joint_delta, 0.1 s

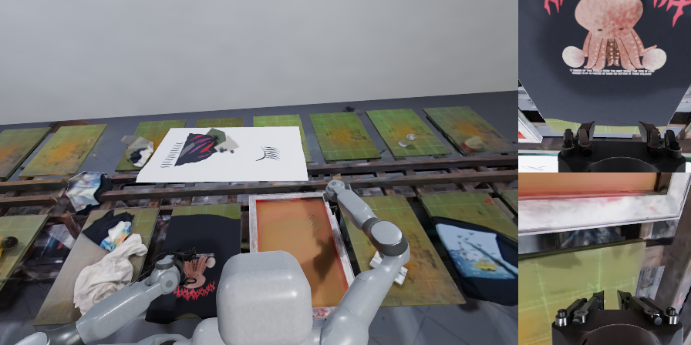R joints 42 43 -97 61 -1 -25 -58, 681 -550 77, 33 -48 -81, 93 3 35, 20. L joints 109 5 -67 -138 64 -20 53, 449 283 149, 71 -2 -71, 2 100 0, 63. Camera -114 -34 1176, 70 -3 -71, -7 -100 -3

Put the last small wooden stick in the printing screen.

R462482530411544489539503 L500500500500500500500501
